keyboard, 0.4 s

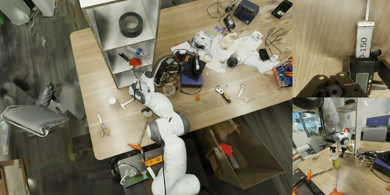R -42 1413 417, -24 96 -15, 53 0 -85, 38. Camera 1427, 2 96 27, 100 -2 0

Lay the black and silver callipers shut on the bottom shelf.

> d5 f7 s17 k6 q4 j8 x38
